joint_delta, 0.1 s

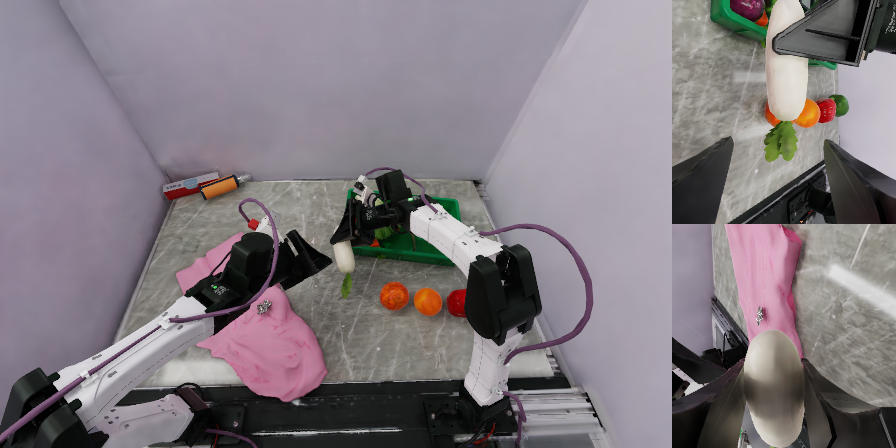R joints 21 112 90 -30 -45 30, 385 -23 172, 17 81 -55, 22 -58 -78, 43. L joints -37 72 51 -6 4 -56, 289 37 212, 67 -59 -45, -6 -65 76, 75. Camera -73 5 823, 62 -3 -79, -4 -100 1

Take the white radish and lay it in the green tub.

R449519557388490379457 L574412445444576550501
